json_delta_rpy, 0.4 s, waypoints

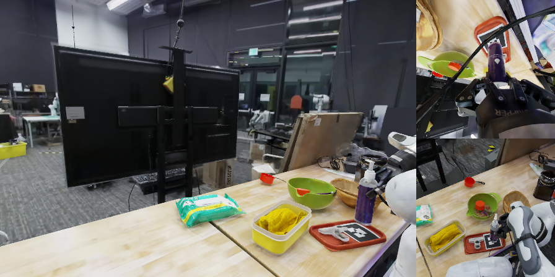R 179 -192 154, 48 46 -74, -68 73 1, 47. Camera -20 613 429, 79 -59 -18, -60 -80 3

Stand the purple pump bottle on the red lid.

{"arm": {"position": {"x": 2.2, "y": 0.8, "z": -35.7}, "rotation": {"roll": 0.0, "pitch": -0.2, "yaw": -0.1}, "grip": 0.07}}
